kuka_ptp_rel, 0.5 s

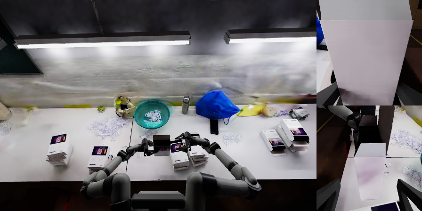R joints -23 75 -37 -113 51 -14 -62, 399 -120 309, 0 96 -27, 100 -1 -1, 75. L joints -14 53 -38 -105 40 -18 -58, 397 21 247, -1 -100 -6, -100 1 1, 48. Camera -90 -18 1289, 65 2 -76, 0 -100 -3

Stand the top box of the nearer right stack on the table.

R: PTP_REL {A1 0.21, A2 -8.46, A3 -2.15, A4 -1.07, A5 -5.59, A6 4.30, A7 6.17}
R: GRIP(73.2)
L: PTP_REL {A1 -0.06, A2 0.00, A3 0.00, A4 -0.01, A5 0.00, A6 0.00, A7 0.12}
L: GRIP(37.3)
